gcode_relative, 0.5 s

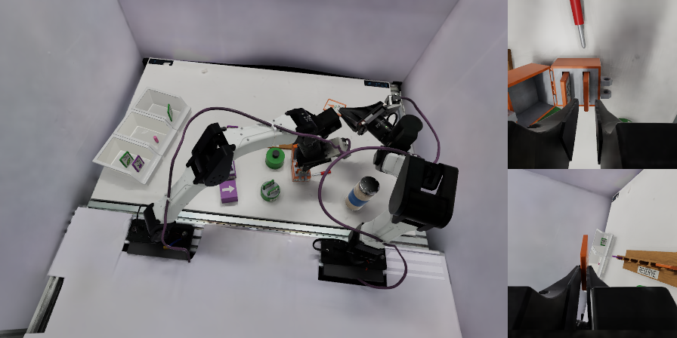R 388 -228 234, 73 68 3, 23 -20 -95, 5. L 259 -142 91, 5 -39 -92, -99 -14 0, 19. Camera -198 5 891, 47 3 -88, 11 -99 2

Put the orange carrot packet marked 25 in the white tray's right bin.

T1 G91 G1 X0.0 Y0.0 Z0.0 A0.0 B0.0 C0.0 S0.0
T2 G91 G1 X-0.2 Y0.2 Z1.2 A-0.1 B-0.1 C0.0 S20.0
